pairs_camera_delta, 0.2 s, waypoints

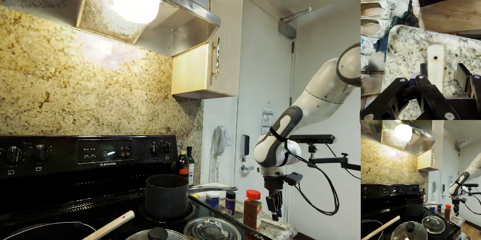R 408 407 774, 6 99 -13, -68 -5 -73, 45. Camera 418, 5 -100 1

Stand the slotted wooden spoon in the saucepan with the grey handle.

position x=+1 y=+21 z=+2 rotation rx=+1.5 ry=-0.4 rz=+0.5 grip=+1
